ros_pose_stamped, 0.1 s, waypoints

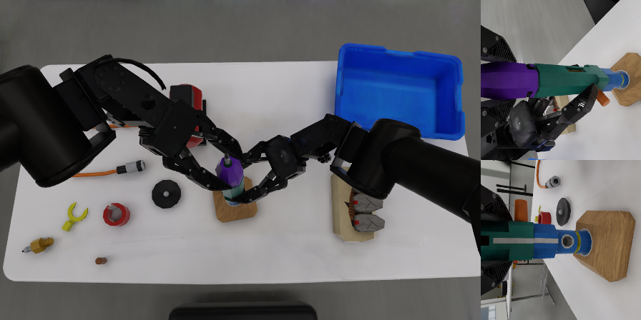R 433 23 167, -33 80 -51, -92 -39 0, 46. L 433 19 304, -33 -65 -68, 89 -45 0, 44. Camera 302 -1 849, 27 1 -96, 0 -100 -1
right_pose: {position: {x: 0.4329, y: 0.0234, z: 0.1666}, orientation: {x: -0.722, y: 0.481, z: 0.415, w: 0.275}}
right_gripper: {position: 0.0460}
left_pose: {position: {x: 0.4334, y: 0.0194, z: 0.3036}, orientation: {x: 0.780, y: 0.483, z: -0.338, w: 0.209}}
left_gripper: {position: 0.0444}

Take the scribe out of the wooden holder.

right_pose: {position: {x: 0.4324, y: 0.0232, z: 0.1667}, orientation: {x: -0.725, y: 0.477, z: 0.416, w: 0.271}}
right_gripper: {position: 0.0350}
left_pose: {position: {x: 0.4333, y: 0.0199, z: 0.3032}, orientation: {x: 0.786, y: 0.478, z: -0.334, w: 0.207}}
left_gripper: {position: 0.0568}
